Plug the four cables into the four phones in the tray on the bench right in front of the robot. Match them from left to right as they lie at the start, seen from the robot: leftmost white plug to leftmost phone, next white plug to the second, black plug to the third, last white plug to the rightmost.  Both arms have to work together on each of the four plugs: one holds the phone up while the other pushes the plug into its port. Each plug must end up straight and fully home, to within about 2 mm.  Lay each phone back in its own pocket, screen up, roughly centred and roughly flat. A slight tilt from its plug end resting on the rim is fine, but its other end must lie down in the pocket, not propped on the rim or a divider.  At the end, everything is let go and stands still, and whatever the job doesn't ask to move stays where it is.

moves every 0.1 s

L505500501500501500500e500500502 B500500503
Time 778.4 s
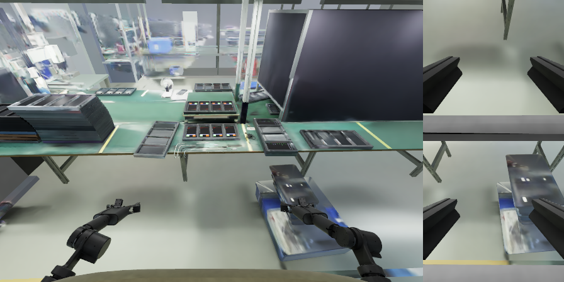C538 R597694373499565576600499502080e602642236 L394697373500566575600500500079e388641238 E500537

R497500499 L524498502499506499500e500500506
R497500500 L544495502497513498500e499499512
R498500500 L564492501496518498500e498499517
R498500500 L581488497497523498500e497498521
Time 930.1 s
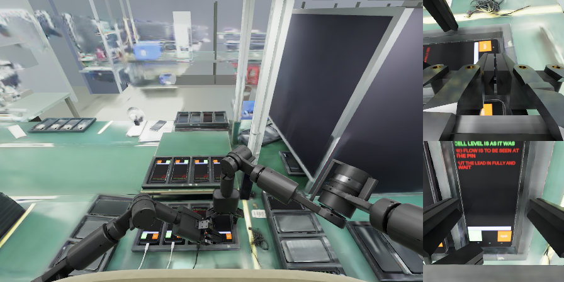C538 R513685343501600499600499501077e570594304 L507681326570571501496505400003e398634276 E500537

hold
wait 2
R499503501 L502502499499500499500
R498504502500499500500 L504504498
R497505502 L502504499
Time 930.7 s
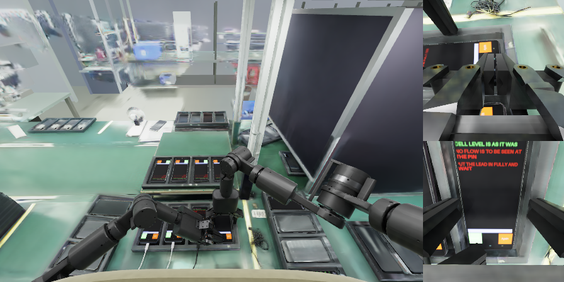C538 R512686343501600499600499502077e569594304 L508682326571570500496505400003e399634275 E500537

R497505503 L499503499
R498503502 L499502499
R499502501 L501501497
R500502500 L502500496
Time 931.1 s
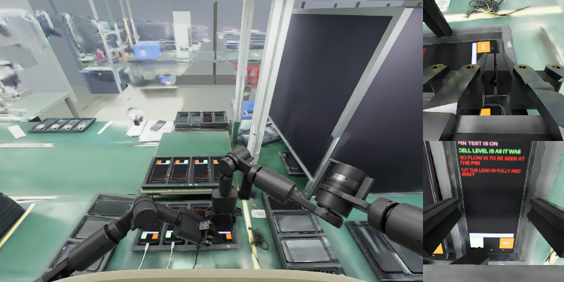C538 R512687345501600500600499503077e567593304 L508682325571570500496505400003e399634275 E500537

L501500495
L501500497
L500502499
L499504500
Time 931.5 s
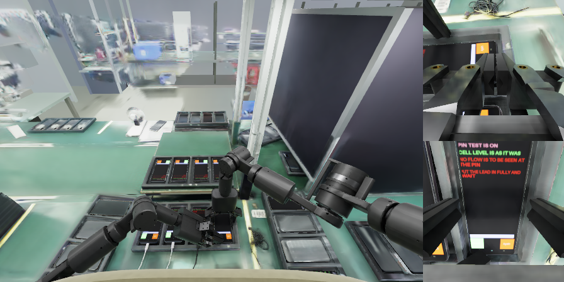C538 R512687345501600500600499502077e567593304 L508682325571570501496505400003e399635274 E500537

L498504500
L498504500
L499504500
L499502500
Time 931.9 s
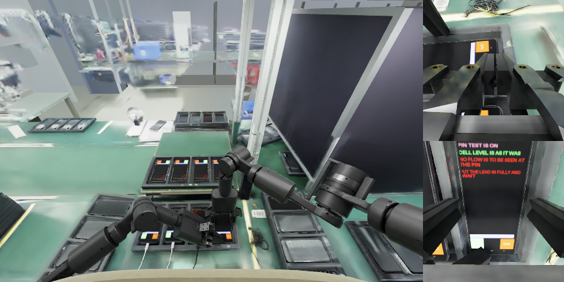C538 R512687345501600500600499502077e567593304 L508683325572570501496505400003e399635274 E500537

L500500502503500500500
L500499503507500499500
L499499503508500499500
L500499503508500500500
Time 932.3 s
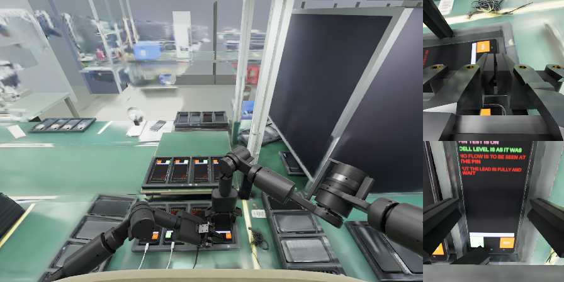C538 R512687345501600500600499502077e567593304 L508683326572569507496514401003e397637270 E500537

L501499503513500500500
L502499502517500499500
L501500500511500500500
L500502499
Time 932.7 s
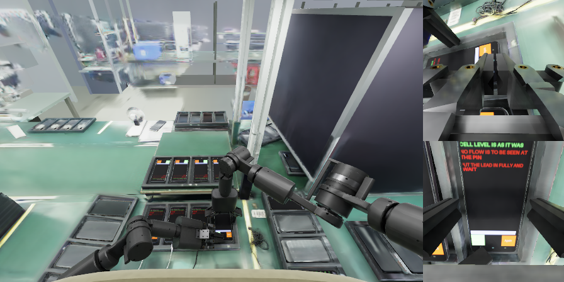C538 R512687345501600500600499502077e567593304 L509683326573566518496530405003e396640263 E500537

hold
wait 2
L500499498
L501499496
L501499496
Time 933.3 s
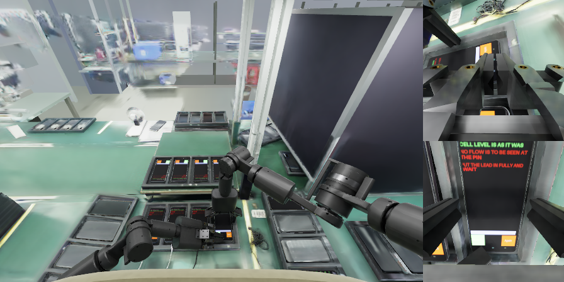C538 R512687345501600500600499502077e567593304 L509683326572566519496531405003e396640262 E500537

L501499496
L501499497e509503492
L500501498e508503492
L499502499
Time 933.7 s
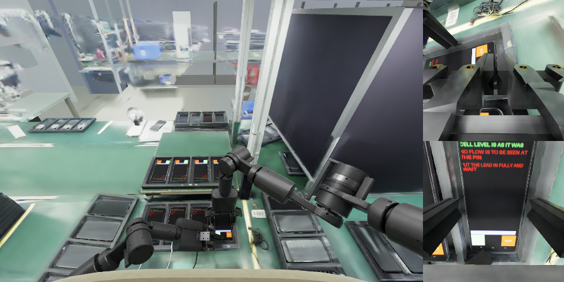C538 R512687345501600500600499502077e567593304 L509683325572567519496531405003e398641260 E500537

L498503500
L498504500
L499503500
hold
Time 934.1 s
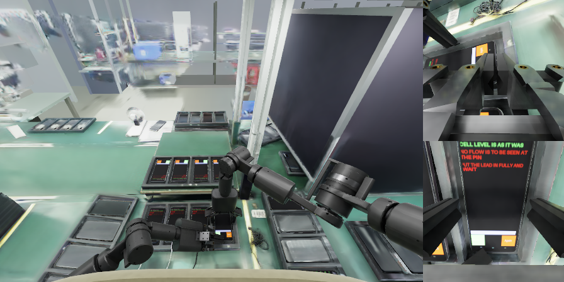C538 R512687345501600500600499502077e567593304 L509683325573566519496531405003e397641260 E500537

Le504501497
L500499501e505501498
L500499502
L500499504
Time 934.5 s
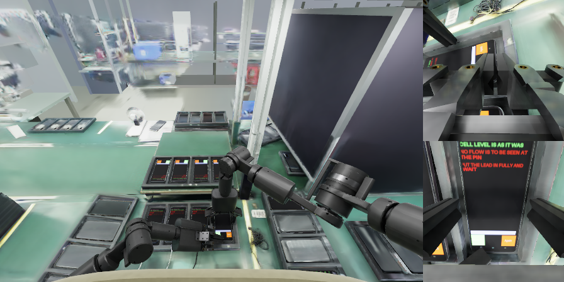C538 R512687345501600500600499502077e567593304 L509683325572566519496531405003e398641259 E500537

L501499504
L501499502
hold
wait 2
R500501500 L500499503
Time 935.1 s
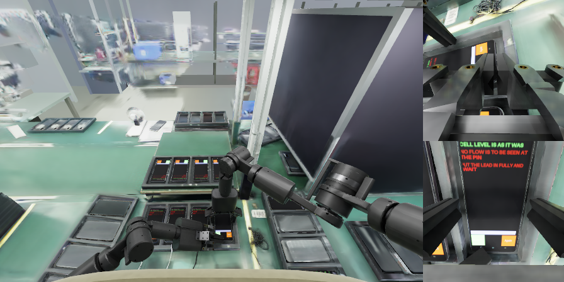C538 R512687345501600500600499502077e567593304 L509683325572567518495530405003e398641260 E500537

L500499504
L501499504
L501498505
L501496504
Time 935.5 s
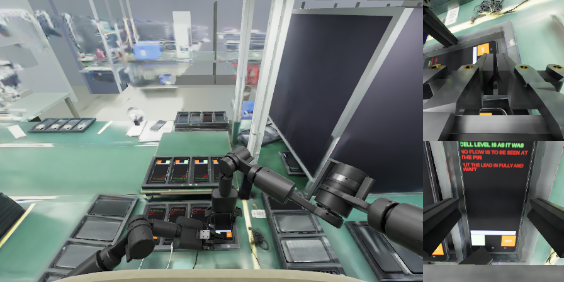C538 R512687345501600500600499503077e567593304 L509683326572567517495529405004e399640261 E500537

L501495503
L500495502
L500494502
L500493502
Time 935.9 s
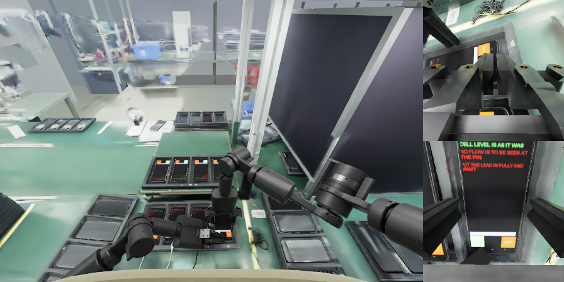C538 R512687345501600500600499503077e567593304 L509682326572568517495529404004e399640262 E500537

L500493502
L500493503
L500493503
L500493503
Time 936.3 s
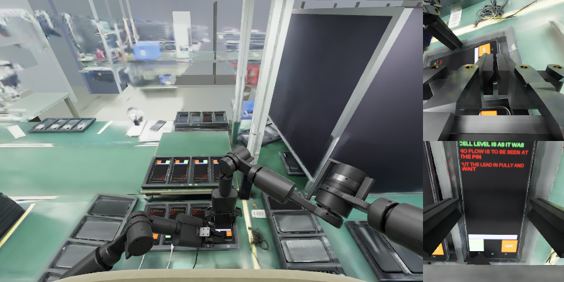C538 R512687345501600500600499503077e567593304 L509680326572568517495529404004e399640263 E500537

L501493503
L501493503
L500492503
L500492503
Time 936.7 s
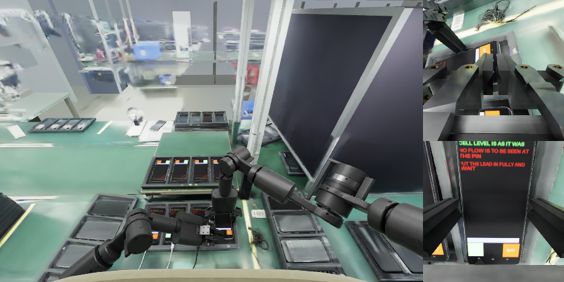C538 R512687345501600500600499503077e567593304 L509678327572568517495529404005e400639264 E500537

L500493503
L500495503
L500497502
R500500500500500501487 L500499502
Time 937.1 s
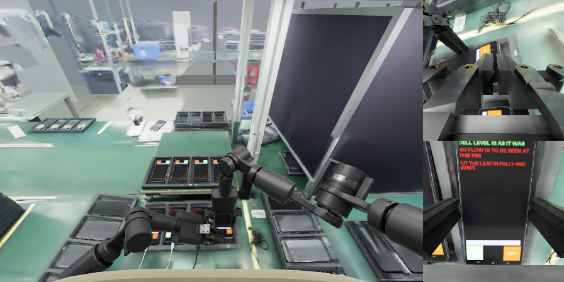C538 R512687345501600500600499503077e567593304 L509676327572568517495529404005e400639265 E500537

R500499500500500501487 L500499502
R500499500500500500489 L500499500
R500499500500500500492 L500498497
R500499500500500500492 L500499496
